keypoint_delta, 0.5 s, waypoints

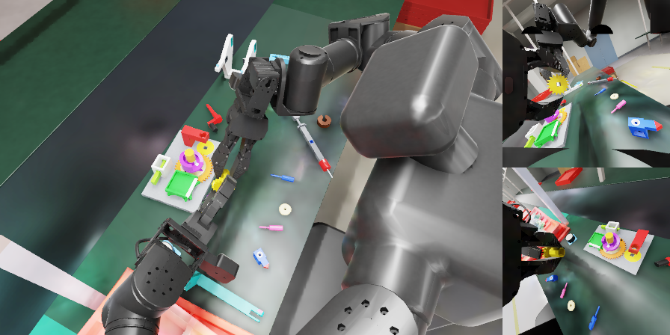R -61 706 414, -36 83 -42, 91 42 6, 26. L -66 713 384, 34 31 89, -55 83 -8, 66. Camera 886, 0 85 52, 100 0 0

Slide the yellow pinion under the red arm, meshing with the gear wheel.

R500500500523511501477489498 L488489472497504499502497500
